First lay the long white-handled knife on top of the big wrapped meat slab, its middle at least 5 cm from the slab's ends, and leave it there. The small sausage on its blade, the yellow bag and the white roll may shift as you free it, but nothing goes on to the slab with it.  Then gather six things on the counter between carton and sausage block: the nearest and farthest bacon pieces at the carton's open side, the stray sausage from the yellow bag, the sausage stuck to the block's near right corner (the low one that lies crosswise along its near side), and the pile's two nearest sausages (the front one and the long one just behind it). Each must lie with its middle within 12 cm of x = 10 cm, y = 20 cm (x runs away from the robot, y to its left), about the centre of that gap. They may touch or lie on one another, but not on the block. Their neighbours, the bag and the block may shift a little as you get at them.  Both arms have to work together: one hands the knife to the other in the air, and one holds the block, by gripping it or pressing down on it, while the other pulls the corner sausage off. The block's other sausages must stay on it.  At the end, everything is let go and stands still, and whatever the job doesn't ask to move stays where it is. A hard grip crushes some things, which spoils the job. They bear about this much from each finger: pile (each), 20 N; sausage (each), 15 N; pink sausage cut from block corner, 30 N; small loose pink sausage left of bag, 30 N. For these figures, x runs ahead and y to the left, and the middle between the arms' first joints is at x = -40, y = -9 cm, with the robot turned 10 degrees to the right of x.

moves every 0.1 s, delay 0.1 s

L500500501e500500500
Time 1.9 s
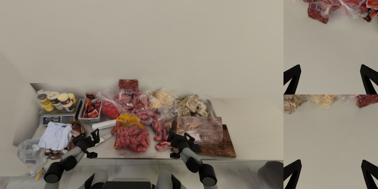C546 R551672341502536593406468514089e582718250 L424673344506537593406534492089e386718255

L500499502500501497500e499500502
L499497505499501495500e498499504
L497495509499501492500e497499506
L496493511499501489500e496498508
L495492514499501487500e496498510
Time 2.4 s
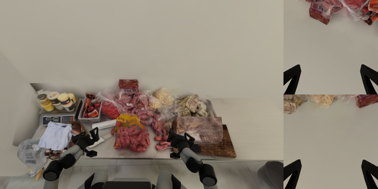C546 R551672341502536593406468514090e582718250 L423673346509538592409541492089e385718256

L495491517498502485500e495498512
L493491520498501483500e495497514
L492491522497501482500e495496514
L490492525496501481500e494496516
L489493528495500480500e494495517
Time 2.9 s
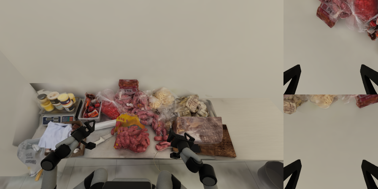C546 R551672341502536593406468514090e582718250 L419670356522539589425565490089e383718262

L489496530494499479500e495495517
L488499533493499479500e495494518
L487503536492498479500e495494519
L488506537491497479500e495493519
L489511538489496479500e496492519
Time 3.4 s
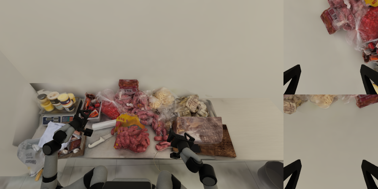C546 R551672341502536593406468514090e582718250 L413672373536542583455586477089e381716272

L489516539488495480500e496491519
L491521539487495481500e496490518
L492527538485494482500e497489518
L493532536484493484500e498489518
L494536533484492485500e498489517
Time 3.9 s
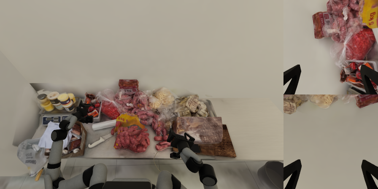C546 R551672341502536593406468514090e582718250 L409686393545549574489586450089e380712281

L495541530483491487500e499488516
L496546526482491489500e499488515
L496548520481491491500e500487514
L495550515481490493500e500487513
L495551510481490495500e500487511
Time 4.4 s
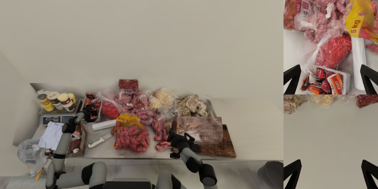C546 R551672341502536593406468514090e582718250 L409712406548563561515562423089e379707288

L494553503481490497500e501488510
L492551498482489499500e501488508
L491550493482489500500e501488507
L490548489483490501500e501488506
L488545485484490502500e501488505
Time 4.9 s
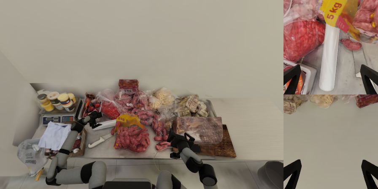C546 R551672341502536593406468514090e582718250 L408742405542580542532531410089e380702293

L487541482485491504500e501489504
L487537480486492504500e501490503
L486532480487492505500e501491503
L485528480489492505500e501491502
L486523482491494505500e501492501
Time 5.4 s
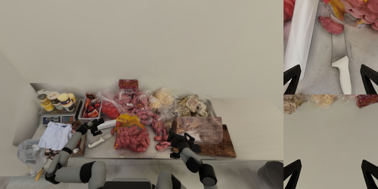C546 R551672341502536593406468514090e582718250 L403763394533591524543508410089e381698295

L486518483492495504500e500493501
L488514486493495504500e500494500
L490509489495496503500e500495500
L493505494498498502500e500497499
L494502498e500498499
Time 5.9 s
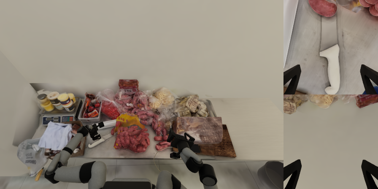C546 R551672341502536593406468514090e582718250 L400771387527595515548500412089e381695296

L495501498
L496501499
L497501499
L497501499
L497501499
L497500499
L498500499
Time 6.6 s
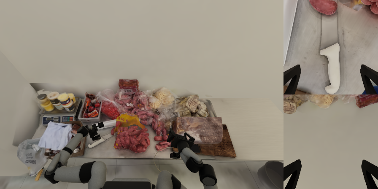C546 R551672341502536593406468514090e582718250 L399772387526595515549500413089e381695296

hold
hold
hold
L499505498
L497510497501499499500
L495520494501499497489
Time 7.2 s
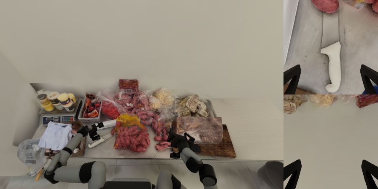C546 R551672341502536593406468514090e582718250 L398772387525595516550501413089e381695295

L494530489501499496489
L493535487502499495485
L492534489503499495491
L493531493502499497490
L498527496501499497495
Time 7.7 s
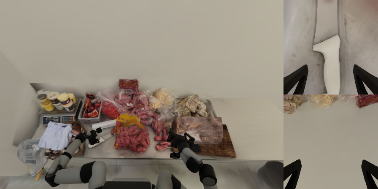C546 R551672341502536593406468514090e582718250 L394787382530593518551500414066e381701293

L505522502501500498494
L504520503
L504517503
L503514502
L502508503
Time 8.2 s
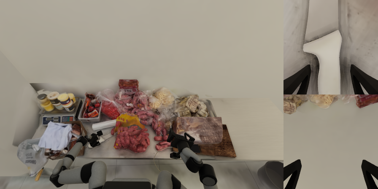C546 R551672341502536593406468514090e582718250 L394798381532593518552499415059e383708294

L502504503
L502501503
L501500503
L500500502501501499460
L501499502501501499460
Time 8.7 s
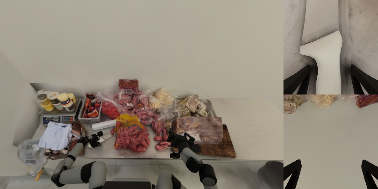C546 R551672341502536593406468514090e582718250 L394800381532593519552499415052e383709294

L501499502501501500460
L502500501501501500463
L501500501501500500463
L501500500500500500463
hold
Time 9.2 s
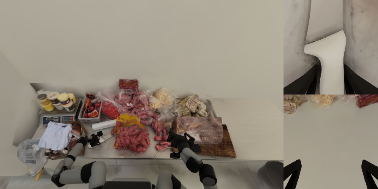C546 R551672341502536593406468514090e582718250 L394800382532593519552500415038e383710294

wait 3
L499500497500499500490
L497500494500498500490
L491499486499494500490
L485499478498491500490
L486499473499489501490
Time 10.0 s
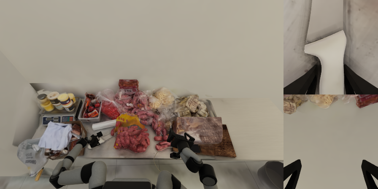C546 R551672341502536593406468514090e582718250 L393800379531593521556500417038e382707292

L491499471499488502490
L496500469499487501490
L495499469499487501490
L493499465499486501490
L494499462499486501490
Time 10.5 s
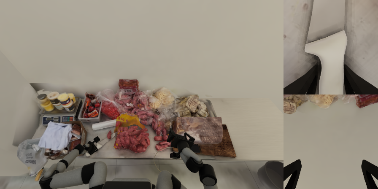C546 R551672341502536593406468514090e582718250 L391800364525593527573500431037e378696286

L495498462499488500490
L495498463500490500490
L495498463500491501490
L495497463500490501490
L495495463498490498490
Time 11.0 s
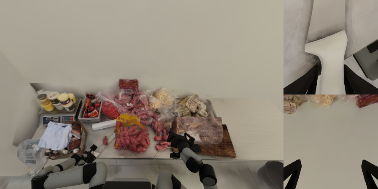C546 R551672341502536593406468514090e582718250 L390800345520593531584500446037e378682282

L494492465497490496490
L493487469494490491490
L493483472492491485490
L490477488492494481490
L486475501492496479490
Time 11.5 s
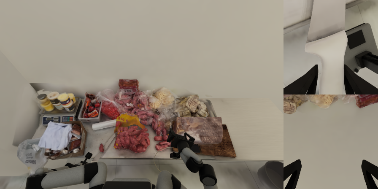C546 R551672341502536593406468514090e582718250 L391797326534591522589477461037e380672281

L487475507492498479490
L490477508492498479490
L493484506494498484490
L496490506497498489490
L499494503498498494490
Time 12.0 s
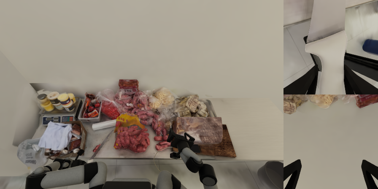C546 R551672341502536593406468514090e582718250 L386787327561578511577444468037e380671281

L498497503
L498497503
L498497504
L497497503
L497497503
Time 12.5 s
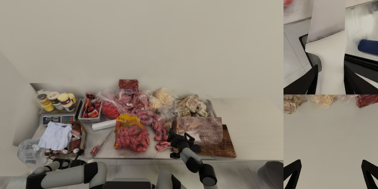C546 R551672341502536593406468514090e582718250 L387787327564576510575441470037e379672282

L498498502
L499499502
hold
hold
hold
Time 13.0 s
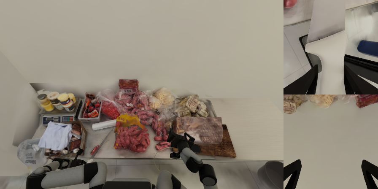C546 R551672341502536593406468514090e582718250 L386786328564576511575441470037e379671282

hold
L500493499500500499490
L499485499500500498490
L497466500500500496490
Re500505508 L498453501499500493490
Re500506509 L500446503499500492490
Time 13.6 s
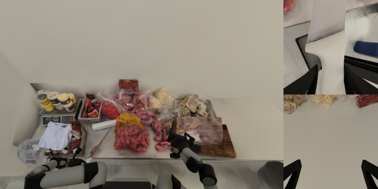C546 R552672341502536593406468514090e582719250 L386777328568572510572437471037e381667281

R499499499 L503444505500500491490
L516448511501501488490
L525454517502501485490
R494503502499498501500 L536463523503502483490
R489505505499495502500 L540468528505502483490
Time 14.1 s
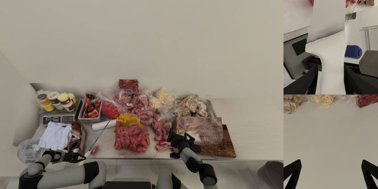C546 R551673341502536593406468514090e582719252 L392752332582556510556422471037e384657278

R477508510498490504500 L543472528505502482490
R468511514498487506500 L544472527504502482490
R463513516498485506495e505497509 L543471527504502482490
R462513517498485506495 L543470527505502482490
R462512518498485506495 L543471527504502482490
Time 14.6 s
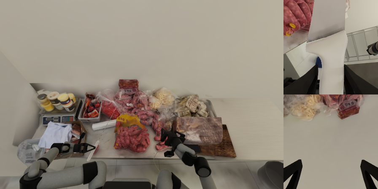C546 R537679347478539590409459496086e584718254 L413738346596527511529411465037e382662279

R462513518498484506500 L544470527504502482490
R462515517498484506500 L544470527505502482490
R461518517496485506500 L543471526505502482490
R460519517496484506495 L543471527504502482490
R460518517497484505495 L544470527504502482490
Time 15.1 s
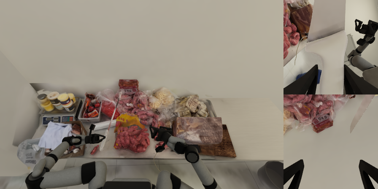C546 R518684355449536578420447472081e589709260 L434724359599495510499409459037e379674284

R461517517497484505495 L543470527505502482490
R460516516497484505500 L542470526505502482490
R463515517498485505500 L541470527504501482490
R464515516498485505500 L542469527504501482490
R474512512498489503500 L542468527505502482490
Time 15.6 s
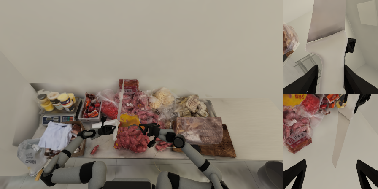C546 R499692364425532558438437454074e592694273 L455710372593464507470416455037e381694294

R482510507498493501500e494488520 L542467527505502482490
R492504504e496500509 L541467526505501483490
R498507502 L540469524505501483490
R499508500 L530477517504501487490
R499502500 L522485511502501492490
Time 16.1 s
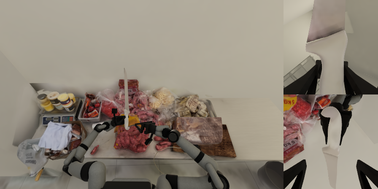C546 R493694367420530551443434450074e590688281 L473695385578437502446431451037e393712308

R499502500 L511493505
L505497502
L503499500
L502500501
L502500500
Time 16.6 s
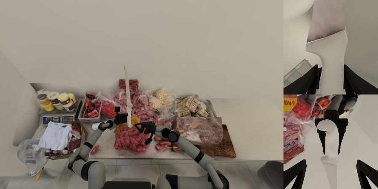C546 R493695367420531551443434450074e590688281 L477693387575433501443435450037e397715311

L502499500
hold
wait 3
R497501502501500500495
R493502504501500500495
R485505510501500499494
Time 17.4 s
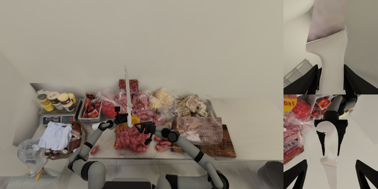C546 R492695367419531551443434450071e590687283 L477693387575434501443435450037e397714311

R479507515502499499500
R476508516502498499495
R476510515
R479509512501500499500
R483508510
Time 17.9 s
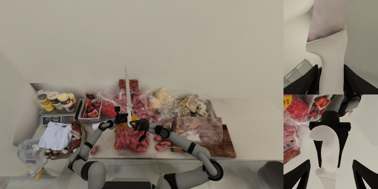C546 R481698374419531550444436448063e585680294 L477693387575434501443435450037e397714311

R486506510e489485516
R487505510e489485515
R490501506
R492497503
R497496503
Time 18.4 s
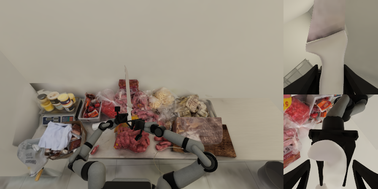C546 R475703378419532550443436448063e581675301 L477693387575434501443435450037e397714311

R498496501
R499496501501500501460
R499496501501500501460
R500496501501500500460
R501497501500500500465
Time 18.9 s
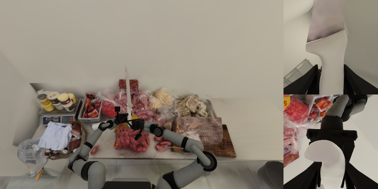C546 R475703378419531550443436448036e580674301 L477693387575434502443434450037e397714311

R501497501500500500465
R501497502500501500465
R500498501
R500497501
R500497501
R500498501
hold
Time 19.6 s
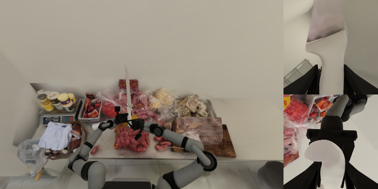C546 R475702378419532550443437448036e580674301 L477693387575434501443435450037e397714312

hold
L500501500500500500526
L500501500500500500526
L500501500500500500522
R500503499 L500501500500500500505
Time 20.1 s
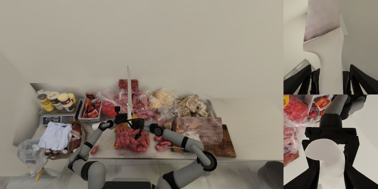C546 R475701379419531550443436448034e580674301 L477692387575434501443435450059e397714312

R500502499
R500502499
R500502499
R504500497 L496504500
R507498495 L493507500
R519494490 L484515499500500502500
R528490487500501500490 L474524499501500503500
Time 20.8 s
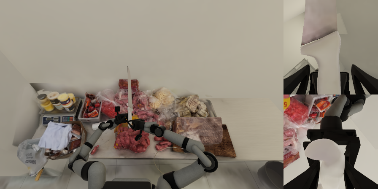C546 R476702377419532549443436448034e582675299 L476693386574433499442436450062e397714311

R537493495496509500490 L471525496505501511500
R541500503492515499490 L475521492510502518500
R539504507488517499490 L478513491512503521500
R535506508488517498490 L480507492513503520500
R532507507489516498490 L482507492513503520500
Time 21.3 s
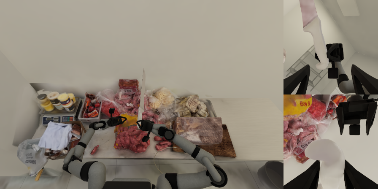C546 R494703377432541560432433470034e589683286 L465704383588454487456432441062e392708309

R532508507489516499490 L482508492512503521500
R532508508488517499490 L482507492513503521500
R532507509488518498490 L483506491513503520500
R532506509489517498490 L484505491514503520500
R532507508489517499490 L483507491514503520500
